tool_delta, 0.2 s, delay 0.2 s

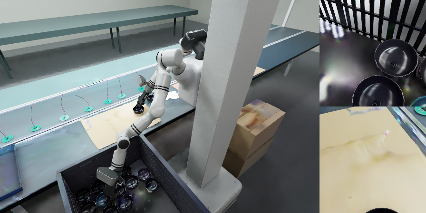R -156 753 998, -55 82 -16, -28 0 96, 13. L -247 895 413, -24 86 -44, -87 0 48, 13. Camera 790, 0 60 80, 100 0 0

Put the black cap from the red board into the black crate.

R512509466499500502501 L514503458496500507499
